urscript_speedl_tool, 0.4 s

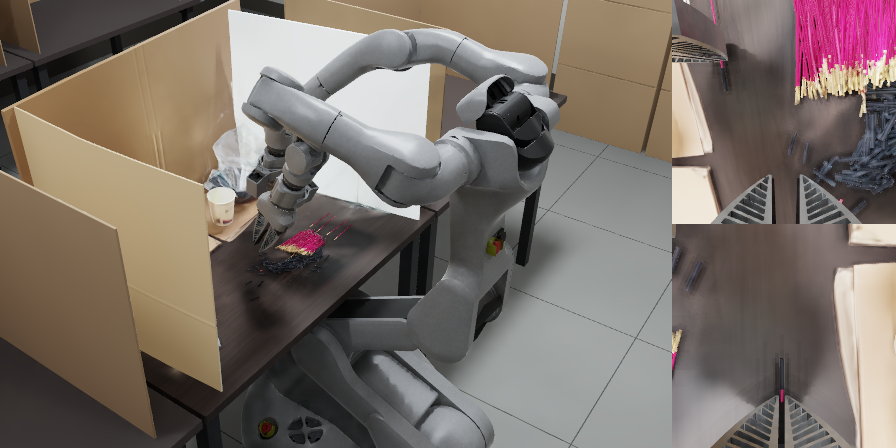R -179 1212 1772, -14 99 9, -80 -17 58, 0. L -189 1174 1629, -38 90 23, 64 43 -64, 17. Camera 1230, 0 56 83, 100 0 0

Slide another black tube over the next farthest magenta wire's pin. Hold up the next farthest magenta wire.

speedl(in_tool([-0.040, -0.005, -0.060, 0.05, -0.01, 0.01]), a=5) # right
rq_move(222) # right
speedl(in_tool([-0.110, 0.057, -0.006, -0.52, 0.14, 0.13]), a=5) # left
rq_move(216) # left
